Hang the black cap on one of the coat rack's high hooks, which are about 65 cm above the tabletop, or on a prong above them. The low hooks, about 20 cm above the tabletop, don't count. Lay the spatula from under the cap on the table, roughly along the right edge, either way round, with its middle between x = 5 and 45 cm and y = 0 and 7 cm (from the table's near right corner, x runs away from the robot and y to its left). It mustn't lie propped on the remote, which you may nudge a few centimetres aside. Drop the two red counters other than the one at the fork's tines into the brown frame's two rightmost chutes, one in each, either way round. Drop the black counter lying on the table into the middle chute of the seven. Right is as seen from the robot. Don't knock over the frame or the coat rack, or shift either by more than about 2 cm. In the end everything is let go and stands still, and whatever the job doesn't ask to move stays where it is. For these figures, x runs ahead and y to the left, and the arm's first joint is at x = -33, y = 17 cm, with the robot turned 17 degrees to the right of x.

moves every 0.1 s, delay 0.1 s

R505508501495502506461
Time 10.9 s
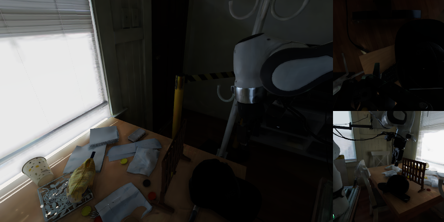C531 R576599355524596486429508430088e652489301

R510516502490503512461
R515523504485504518462
R519526505484505521472
R520525504484506522482
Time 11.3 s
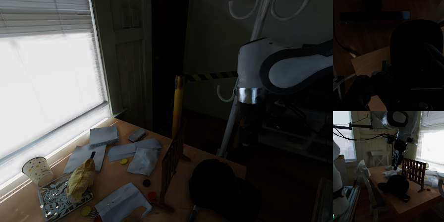C531 R579605356512596473427490433058e653489303

R519524502484506522491
R517523500485505523500
R515523500485505523500
R513525501485505522500
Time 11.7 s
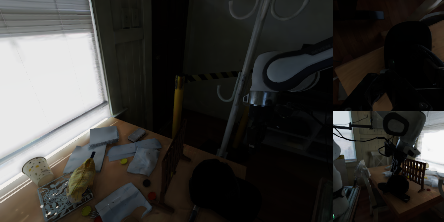C531 R585612356490589456428463442049e655490306

R512526502485506522500
R511528503485506521500
R511529504484506521500
R510528503484505521500
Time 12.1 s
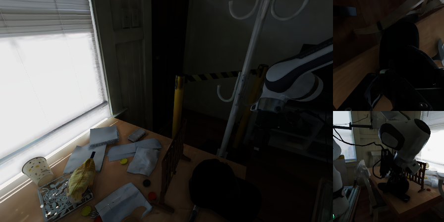C531 R589619356468577444435439454049e653490313

R510527502483505521500
R508525502483505521500
R507525505483505521500
R506525506483505521500
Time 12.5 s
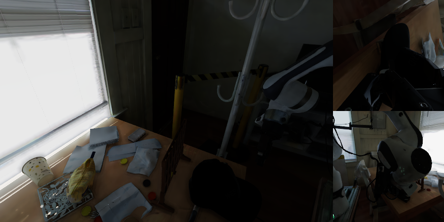C531 R592626355450557435448420470049e645494327

R506526507482505521500
R506528507482505521500
R506528507483505521500
R503522507488503516500
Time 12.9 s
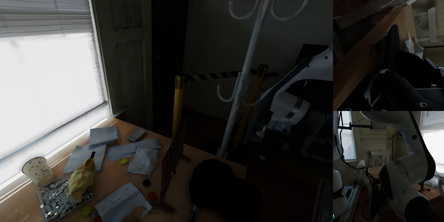C531 R595633355437534430464408487049e636503344

R498519504492502511500
R492514501495501508500
R488509499497501506500
R489506498497501505500
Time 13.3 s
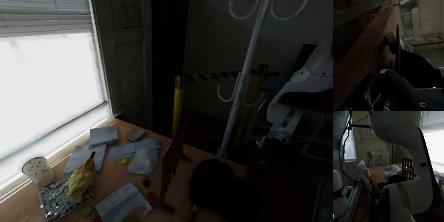C531 R595639354434524429471404495049e632513356

R491504499498501505500
R493504499498502505500
R493504499498502505500
R494505499498502505500
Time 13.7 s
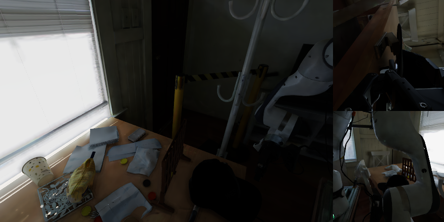C531 R593641353433521428473404496049e630516358

R495503500498502504500
R496501502499502503500
R496499503499502503500
R496497504500502503500
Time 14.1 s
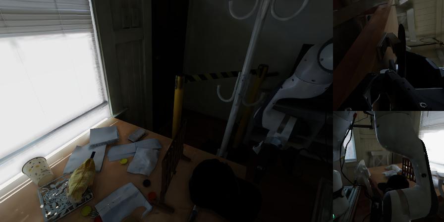C531 R593643352433519428474403498049e629518360

R496496504500502503500
R497496503500501503500
R498497502
R499498501
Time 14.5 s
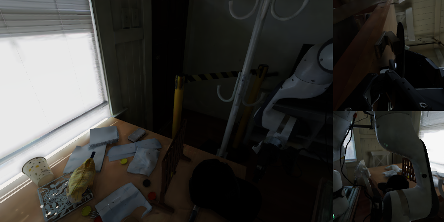C531 R592642353432518429476403498049e630518360

hold
hold
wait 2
R490503490
R481506480
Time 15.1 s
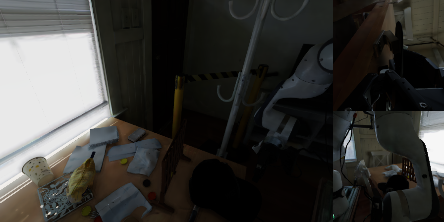C531 R592642353431517429477403498049e630518360

R474508471
R473511465
R478512468502499497500
R484511473502499497500
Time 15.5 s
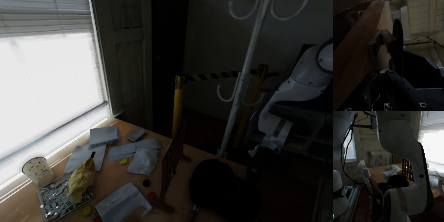C531 R583643345431514429480402500049e627518360

R493508483502500497460
R499506490503500497460
R502505495503500497460
R503504497503500497463
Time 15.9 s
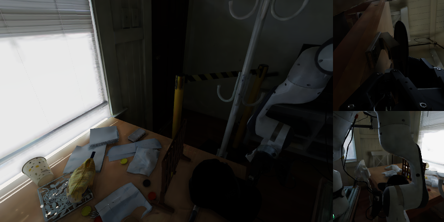C531 R580644342431514429480402500028e625519359

R503502497503500497472
R503500497503500497482
R502495496502500497491
R502491497502500497491
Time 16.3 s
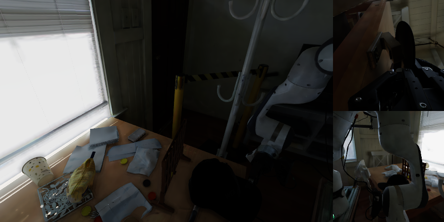C531 R580644342431514429479402500010e625518359

R502481497502500497491
R502473497502500497491
R506452497503500497491
R509434497503500497492
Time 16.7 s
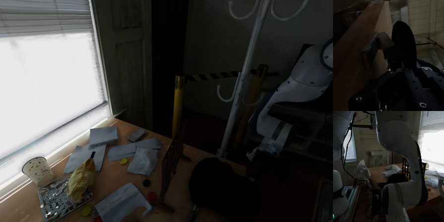C531 R580639342430515430480402499009e628513354

R507419503508502499492
R503410509512505502492
R502429505510504502492
R501430505511505503492
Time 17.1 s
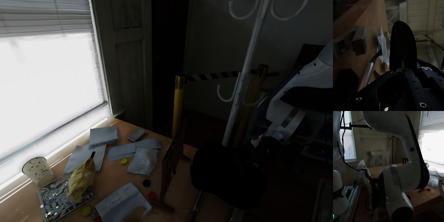C531 R580619347427519434483402491009e638501340

R500431507513505503492
R499428513516507504492
R499423517518508505492
R501420520519510506492
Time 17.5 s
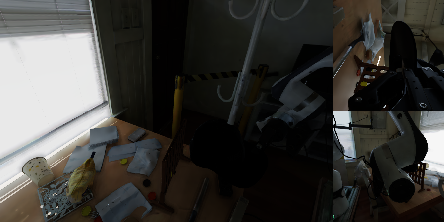C531 R578600353422522441489403478009e651492321

R503420520520511506492
R506422521521512507492
R507424522522513508492
R509427522522514509492
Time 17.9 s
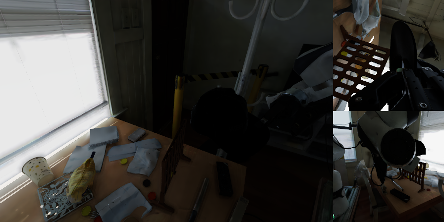C531 R578577361415527454494410458009e663491299

R509430523522514510492
R510436522521514511492
R511440521521514511492
R512446520522514512492
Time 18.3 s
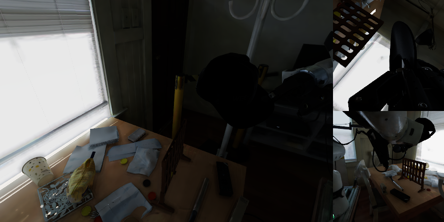C531 R580557370408526471496421439009e671495282

R513451519524513512492
R514457518524513512492
R515460518524513512492
R515464519524513512492
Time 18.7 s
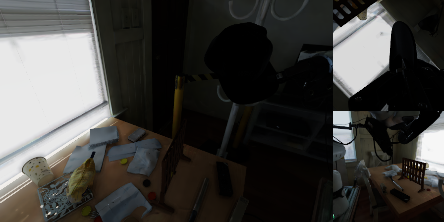C531 R583543377403520489496437422009e676499272

R515467520524512512492
R514471522524512512492
R514474524524512512492
R513476526524512512492
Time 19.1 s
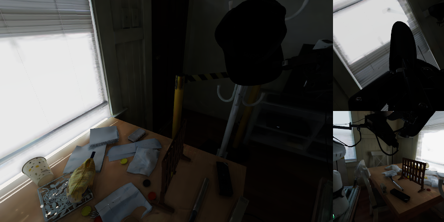C531 R587534384401510504492457410009e678503267

R513478526524512512492
R511483524519509510492
R509489519513506507492
R507493516509504504492
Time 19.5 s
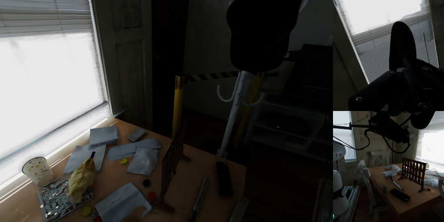C531 R591528391401498515486475404009e679503266

R504495515506503503492
R503495515505502502492
R502494515504502502492
R502493515504502501492
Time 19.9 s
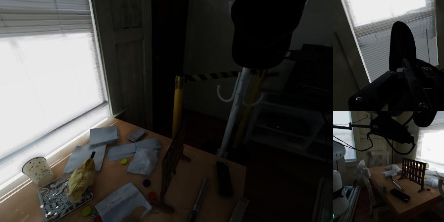C531 R593528394402495518484479404008e680502268

R502493515504501502492
R501494513503501501492
R500494510
R499495507
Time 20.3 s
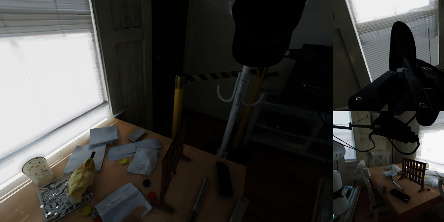C531 R594528396402494519483481403008e680502270

R499495506
R499495505
R499495505
R499496504
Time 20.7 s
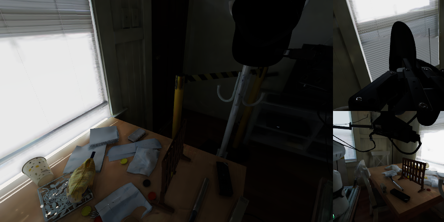C531 R594527397402494519483482403008e680501270

R499498503
R500499502
hold
hold
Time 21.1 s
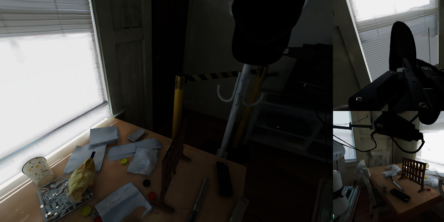C531 R593526398402493518483482403008e681501272

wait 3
R506501513
R512502527
R511502526
R511504531
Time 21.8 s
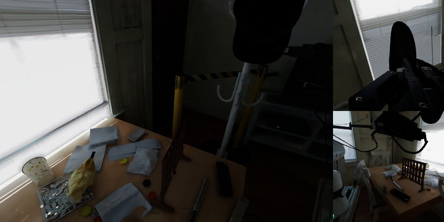C531 R597526403403492521480482404008e680500275

R511505534500496499492
R508504526500496499492
R511505530500496498492
R511506531500495498492
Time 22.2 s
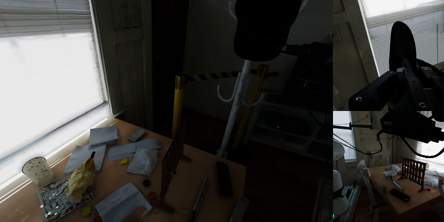C531 R600526412403492522480481404008e678496284

R510505524500495498492
R509508523500495498492
R508509520500495497492
R507509516500496497492
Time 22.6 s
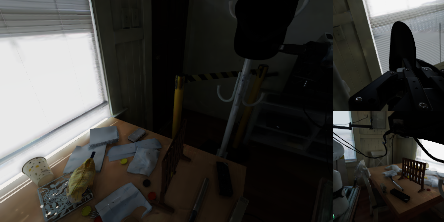C531 R604527421403492521481481404008e675493293

R505512510500496498492
R502514503500496498492
R501514498500496499492
R500510495500496499492
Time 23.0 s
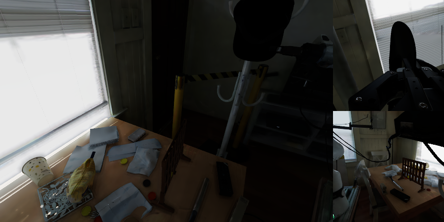C531 R605531425402493521480481404008e672492298

R500508494500496500492
R500507494500496500492
R501509493500496500492
R501510493500496500492
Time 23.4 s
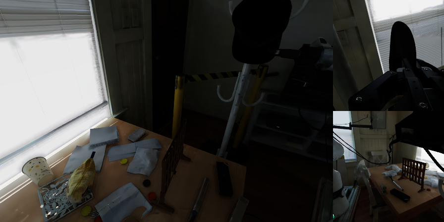C531 R605533425402494521481481404008e671492300

R501509493500497500492
R501507493500497500492
R501506494
R501506494
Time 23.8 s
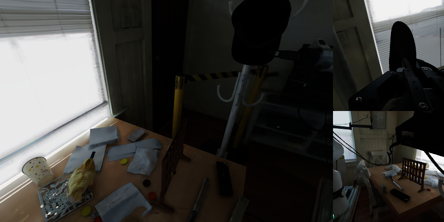C531 R605534425402494520482481403008e671492301

R502506494
R502506494
R502505494
R501505495
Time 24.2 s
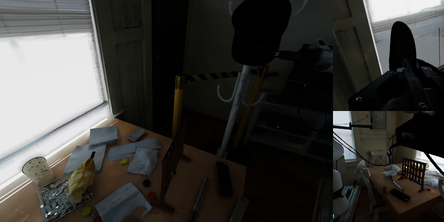C531 R605534424402493519483481403008e671491301

R501504496
R501503498
R501502498
R501502499
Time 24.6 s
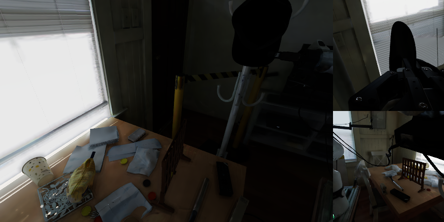C531 R605535424402493517484481403008e671491302

R501501499
R501501500
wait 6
R501501500500500500540
R501501500500500500540
R501501500500500500540
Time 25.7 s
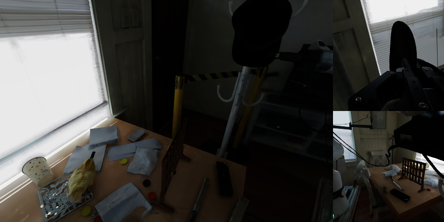C531 R606536423402494518484481403019e671491302

R498497500501500500535
R502495499501499500526
R507496498501499500517
R522496495501499500508
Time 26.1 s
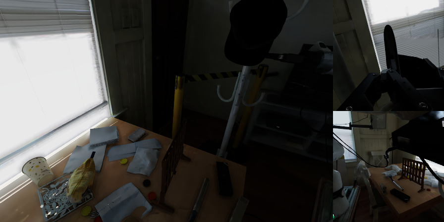C531 R607537423402495518483481403054e671491301

R536496493
R546495492
R538493494
R532502491498500501494
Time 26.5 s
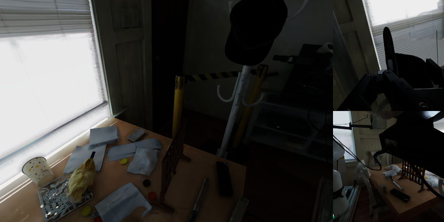C531 R618538421402495519482481403054e672492300

R527512487496500499494
R522515486495500498500
R513523483492501498500
R505529481489501497500
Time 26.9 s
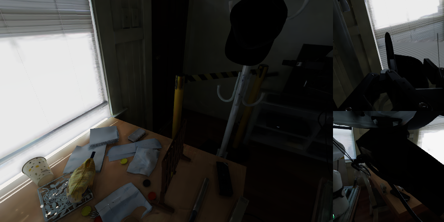C531 R626545418402499520480479404048e673492299

R499535479487502496500
R497525485490502497500
R488522485489503496500
R481522483488504495500
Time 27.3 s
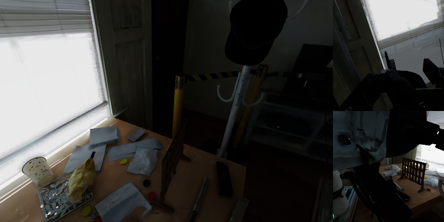C531 R625556413402505521479470407048e673492296

R478521482487505494500
R470517480487505494500
R465511480488505494500
R461508479488505495500
